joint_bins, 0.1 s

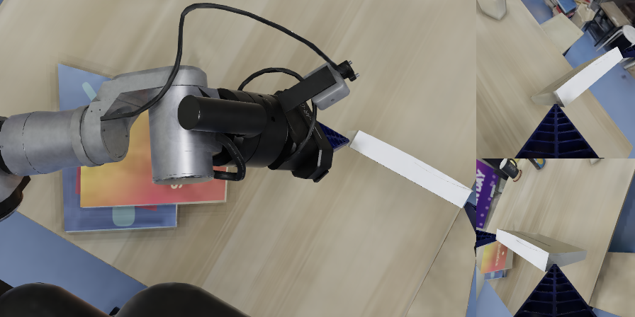R joints -19 -74 23 -104 -107 43 -98, 403 -221 192, 42 63 -65, 37 -77 -51, 0. L joints -33 32 -35 -117 39 64 61, 401 -34 189, 45 -61 -66, -57 -76 31, 0. Camera 159 -9 1161, 16 9 -98, 49 -87 0

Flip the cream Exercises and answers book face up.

131 134 128 136 127 128 117 0 132 122 124 134 119 121 131 0
